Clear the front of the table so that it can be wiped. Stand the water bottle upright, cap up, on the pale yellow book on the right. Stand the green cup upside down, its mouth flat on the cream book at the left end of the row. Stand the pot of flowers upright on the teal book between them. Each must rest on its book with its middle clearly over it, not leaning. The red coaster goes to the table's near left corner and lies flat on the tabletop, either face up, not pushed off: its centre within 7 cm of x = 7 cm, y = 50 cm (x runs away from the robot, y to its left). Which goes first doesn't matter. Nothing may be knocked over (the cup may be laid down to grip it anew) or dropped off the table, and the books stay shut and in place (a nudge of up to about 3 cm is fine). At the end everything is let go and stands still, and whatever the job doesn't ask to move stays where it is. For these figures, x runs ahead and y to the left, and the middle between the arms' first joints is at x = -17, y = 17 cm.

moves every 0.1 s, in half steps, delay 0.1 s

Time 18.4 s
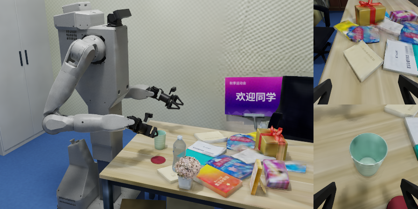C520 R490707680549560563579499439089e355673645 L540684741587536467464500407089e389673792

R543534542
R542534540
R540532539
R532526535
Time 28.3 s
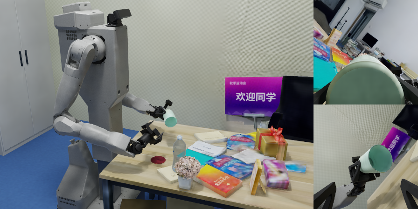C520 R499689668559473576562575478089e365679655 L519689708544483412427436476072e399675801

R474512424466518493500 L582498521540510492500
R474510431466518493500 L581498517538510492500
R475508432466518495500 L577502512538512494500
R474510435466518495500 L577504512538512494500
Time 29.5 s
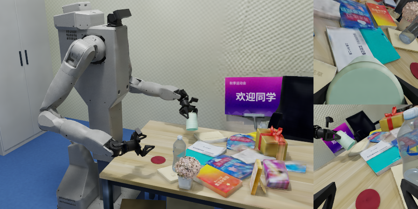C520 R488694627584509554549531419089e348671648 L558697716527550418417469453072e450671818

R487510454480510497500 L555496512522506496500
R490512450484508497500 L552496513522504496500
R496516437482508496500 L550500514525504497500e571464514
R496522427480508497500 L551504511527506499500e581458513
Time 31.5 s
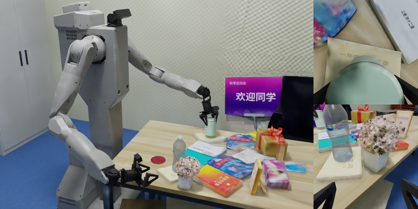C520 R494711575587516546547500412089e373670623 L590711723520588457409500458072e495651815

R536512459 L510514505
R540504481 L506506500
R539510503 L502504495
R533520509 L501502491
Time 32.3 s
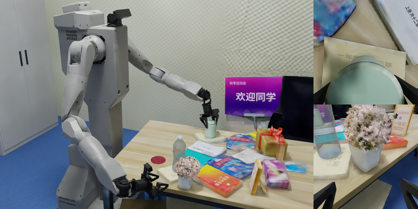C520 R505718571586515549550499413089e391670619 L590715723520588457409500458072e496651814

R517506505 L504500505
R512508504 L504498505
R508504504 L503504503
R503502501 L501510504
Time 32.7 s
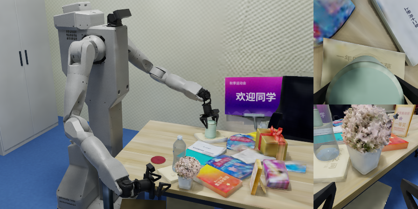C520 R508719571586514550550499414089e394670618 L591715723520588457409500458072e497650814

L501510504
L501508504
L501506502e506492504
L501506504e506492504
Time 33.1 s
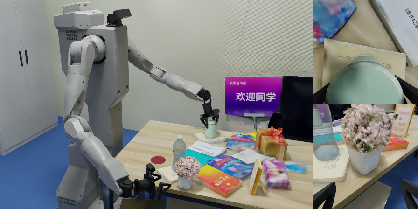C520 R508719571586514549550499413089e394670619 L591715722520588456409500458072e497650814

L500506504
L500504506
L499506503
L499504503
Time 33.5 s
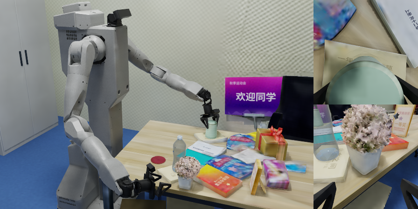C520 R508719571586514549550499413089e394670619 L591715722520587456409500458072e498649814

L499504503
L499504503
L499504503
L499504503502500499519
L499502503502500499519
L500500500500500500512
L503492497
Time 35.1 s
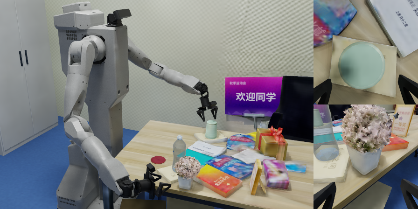C520 R508719571586514549550499413089e394670619 L586704729522586455409502459089e494645825

L420512515494508500500
L415516508493508498500e461484555
L441514507496506500500e478482540
L448510502498506501495
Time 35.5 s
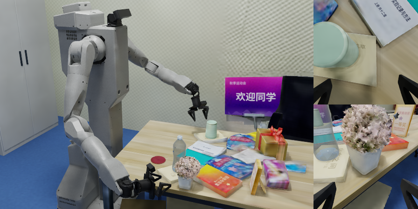C520 R508719571586514549550499413089e394670619 L570706730520584450407500464089e486644835

L445508490499506498495
L426504474497508499500
L440510482498506501500
L447514477501506502500
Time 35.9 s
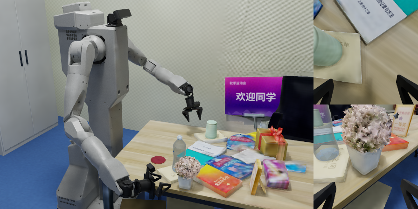C520 R508719571586514549550499413089e394670619 L560706728519583448405502467084e482643839

L450512467e499504496
L440508454501506502500e501508491
L454502462499506503500
L465500457500506500500
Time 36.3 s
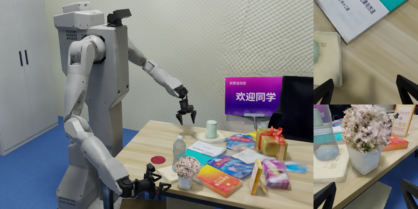C520 R508719571586514549550499413089e394670619 L549710723516585449404501470084e481644839

L460502449504506499500
L447506438504506500500
L458500445499506503500
L462500448499506503500e517510477
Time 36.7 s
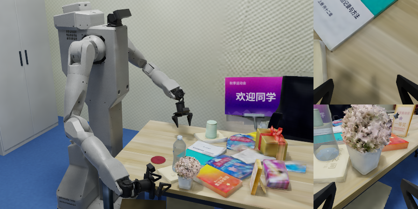C520 R508719571586514549550499413089e394670619 L541711715514586451404501474084e481647835

L462502450504506499500e520508473
L458498443504506500500
L471492451
L465496445498504501500
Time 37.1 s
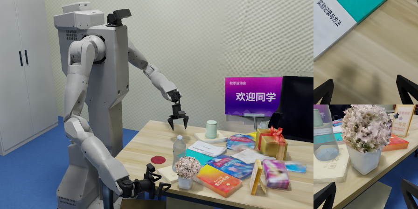C520 R508719571586514549550499413089e394670619 L534712707512587453403501477084e483650830

L457504446502506499500e514514467
L446508441504508500500e527508462
L463498452
L476488451499504498500
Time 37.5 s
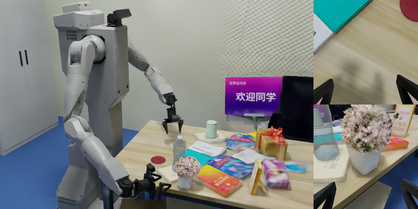C520 R508719571586514549550499413089e394670619 L524715698509589455402500481084e485652825

L468496448501504497500
L451500437503506503500
L475492450e552480462
L478488446499506498500
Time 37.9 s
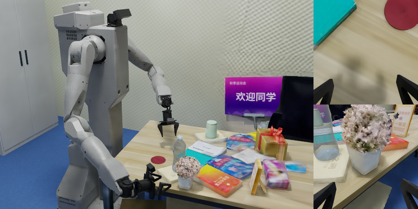C520 R508719571586514549550499413089e394670619 L516716690507590457401500483084e492651819

L474492441501506497500
L458502437504506499500e547490438
L457498448501508504500e543484450
L479490442502506499500
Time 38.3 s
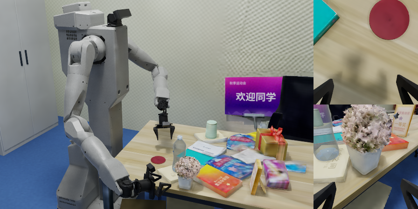C520 R508719571586514549550499413089e394670619 L508718681505591460401499487084e500649810

L484496438503504497500
L466510430506508500500
L464504443503508503500e542480429
L472502440505508502500e543476420
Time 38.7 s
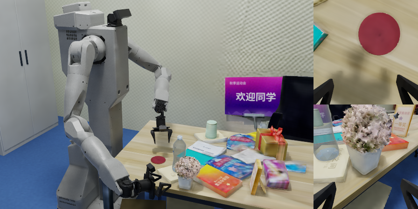C520 R508719571586514549550499413089e394670619 L503720672504593463400500490084e506648798

L497504433509506497500
L500508423511508496500
L480502435506508500500e530478412
L482502445505508502500
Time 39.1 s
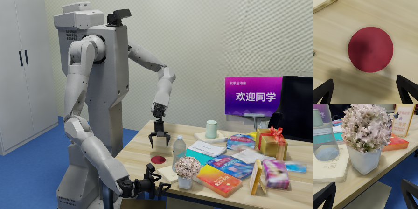C520 R508719571586514549550499413089e394670619 L500723661502595470400501494084e513644782

L500506453506504500500
L505512462508502497500
L498506465506504500500
L492500467504506500500e514480450
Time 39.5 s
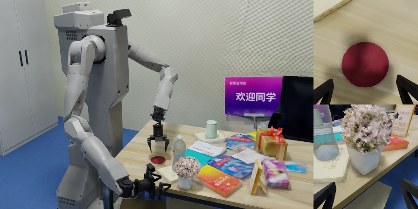C520 R508719571586514549550499413089e394670619 L499725654501597474400500497084e516641771

L496498472
L500500477504502499500
L498504482
L497502480503502501500
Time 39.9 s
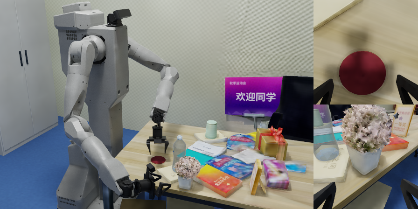C520 R508719571586514549550499413089e394670619 L498726650500597477400500499084e517639764

L494502479503504501500
L496500484
L498496490
L496496495
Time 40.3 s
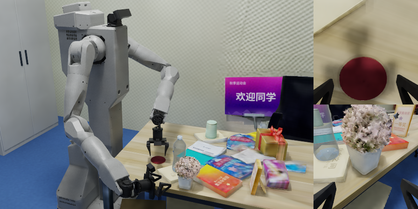C520 R508719571586514549550499413089e394670619 L498727648500598479400500500084e518637760

L497498497
L497498497
L497498497
L497498497
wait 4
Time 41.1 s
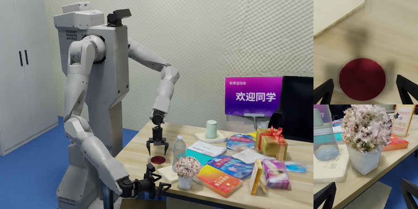C520 R508719571586514549550499413089e394670619 L498726647500598479400500500084e518637759

hold
L504522494
L508544488
L510546486
L504532488
L498524494e480526499
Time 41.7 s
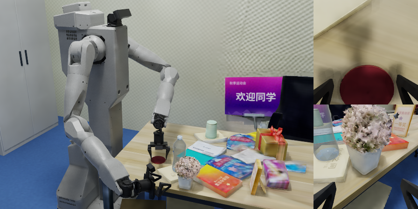C520 R508719571586514549550499413089e394670619 L500733646500598479400500500084e517638756

L497522497e480528503
L492524503
L498524505
L500516500
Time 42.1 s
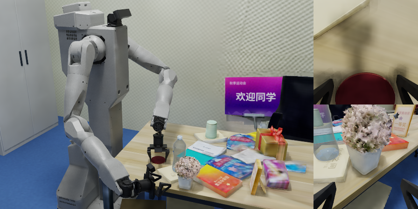C520 R508719571586514549550499413089e394670619 L499736645500598479400500500084e514641756

L499514498
L498512501e486520507
L499514509e486522514
L494518519
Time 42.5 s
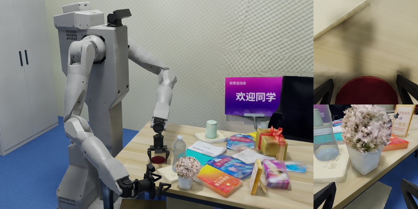C520 R508719571586514549550499413089e394670619 L500738644500598478400501501084e513643755

L498516529
L499518537
L500520540
L501518544
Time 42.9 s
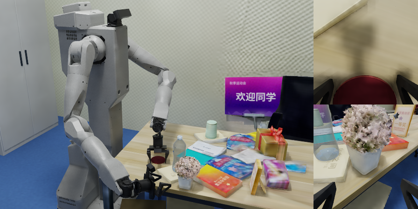C520 R508719571586514549550499413089e394670619 L499738645500597476400501501084e512644758

L502518546e492516537
L504520539506498500495e491516529
L502522529504498500495
L500520523504498500495
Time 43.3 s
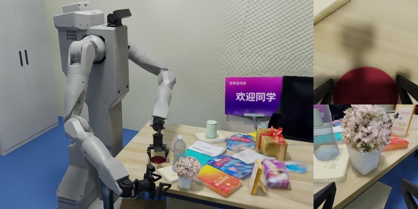C520 R508719571586514549550499413089e394670619 L499738648500597476400501501083e512645762

L501520525506498500495
L500520523504498500495
L500498523504500500507
L500478523
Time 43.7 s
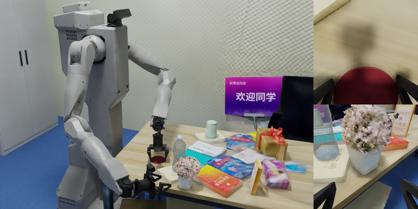C520 R508719571586514549550499413089e394670619 L499738649501597476400501501082e512645762

L503450520
L507428506
L515440494
L523474492
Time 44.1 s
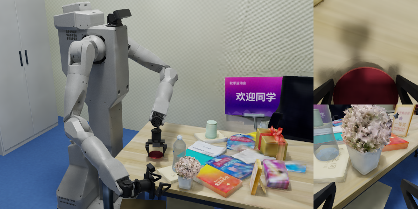C520 R508719571586514549550499413089e394670619 L497730652499598479400499501082e516640764

L511506502
L499518509
L500500500
L500500500
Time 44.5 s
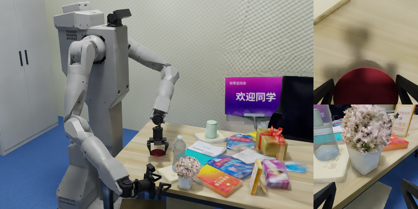C520 R508719571586514549550499413089e394670619 L499728652500598479400500501082e518638763

hold
hold
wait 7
L500500530
L501500559
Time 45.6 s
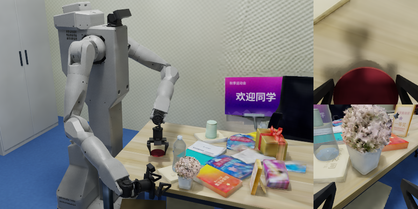C520 R508719571586514549550499413089e394670619 L499728652500598479400500501082e518638765

L503502582
L510506590
L508504586
L506500556e494504558
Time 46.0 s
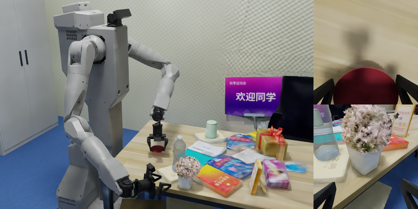C520 R508719571586514549550499413089e394670619 L499728666500598479400500501082e519637776

L502500552e489508557
L498502563
L494502581
L505504564
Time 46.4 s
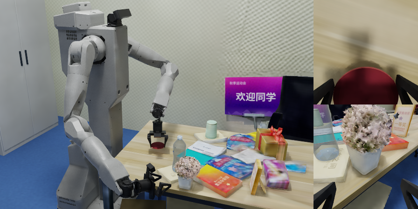C520 R508719571586514549550499413089e394670619 L498728677501598478400501501082e518637788

L509500559e486500561
L504498563e480500567
L493500579
L495510568
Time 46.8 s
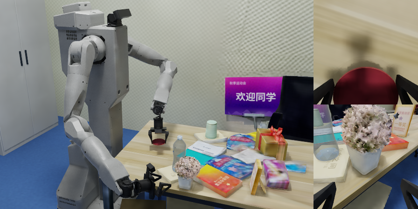C520 R508719571586514549550499413089e394670619 L499727688501597477400502501082e516635799

L505504560
L504496558e475496565
L499494573e465496579
L503506565
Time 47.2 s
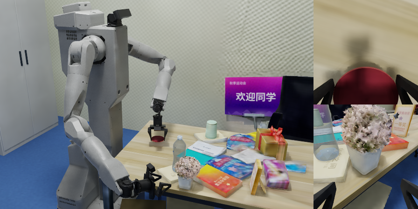C520 R508719571586514549550499413089e394670619 L500727699501597477400502502082e513633811

L494512570504498505500
L496502565
L502496574e461486574
L511496558e462498559
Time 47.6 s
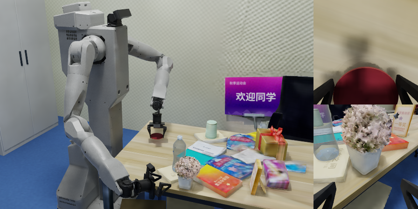C520 R508719571586514549550499413089e394670619 L498728712499598478400499502082e509631822

L503504565
L486510578
L493502579
L508498557e460490553
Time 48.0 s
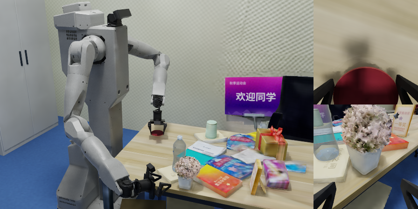C520 R508719571586514549550499413089e394670619 L498729724499598478400499501082e503628833

L510496556e454494553
L500500564e451486557
L476510590504498505500
L486510573505498502500
